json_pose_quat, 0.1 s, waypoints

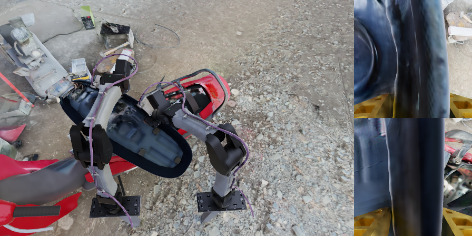R 364 71 746, 49 43 -76, 78 -60 17, 40. L 450 244 822, 49 47 -74, 87 -33 37, 41. Camera -171 -18 1530, 55 -4 -83, -5 -100 1
{"right": {"position": [0.364, 0.071, 0.746], "rotation": [0.079, -0.827, -0.441, -0.339], "gripper": 0.040}, "left": {"position": [0.450, 0.244, 0.822], "rotation": [0.034, -0.731, -0.579, -0.360], "gripper": 0.041}}

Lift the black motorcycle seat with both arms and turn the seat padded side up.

{"right": {"position": [0.348, 0.080, 0.809], "rotation": [0.013, -0.759, -0.512, -0.401], "gripper": 0.001}, "left": {"position": [0.389, 0.270, 0.885], "rotation": [-0.045, -0.643, -0.650, -0.401], "gripper": 0.000}}
